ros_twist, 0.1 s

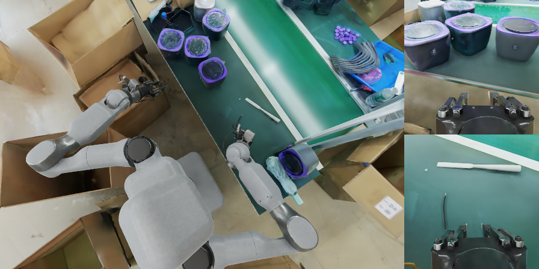R 468 101 34, 50 28 -82, 49 -87 0, 26. L 209 560 79, 77 21 -60, 26 -96 0, 36. Camera 134 -4 1133, 11 19 -97, 87 -50 0

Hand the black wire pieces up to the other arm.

right_twist: {linear: {x: -0.008, y: 0.031, z: 0.000}, angular: {x: 0.00, y: 0.00, z: 0.00}}
right_gripper: {position: 0.026}
left_twist: {linear: {x: 0.000, y: 0.000, z: 0.000}, angular: {x: 0.00, y: 0.00, z: 0.00}}
left_gripper: {position: 0.036}
